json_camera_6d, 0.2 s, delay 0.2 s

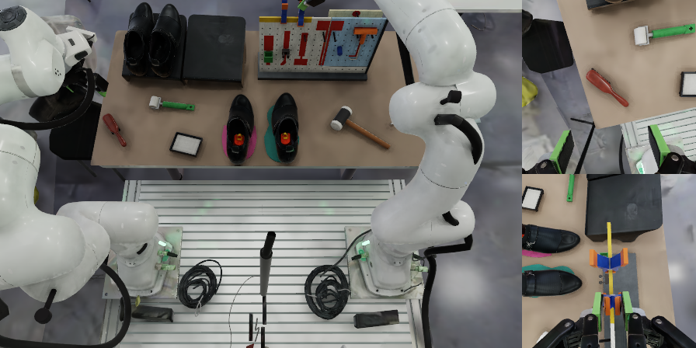R 125 -514 1122, -50 33 80, 1 -92 39, 20. L -497 -240 1091, 3 22 97, 99 16 -7, 81. Camera 1175, 0 -39 -92
{"right": {"position": [0.125, -0.514, 1.122], "rotation": [-0.863, -0.208, -0.460, 0.012, -0.920, 0.392], "gripper": 0.020}, "left": {"position": [-0.497, -0.240, 1.091], "rotation": [0.169, -0.962, 0.213, 0.985, 0.158, -0.066], "gripper": 0.081}}

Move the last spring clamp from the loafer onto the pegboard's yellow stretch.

{"right": {"position": [0.126, -0.514, 1.122], "rotation": [-0.865, -0.203, -0.459, 0.011, -0.922, 0.387], "gripper": 0.060}, "left": {"position": [-0.497, -0.241, 1.091], "rotation": [0.168, -0.963, 0.213, 0.985, 0.157, -0.066], "gripper": 0.081}}
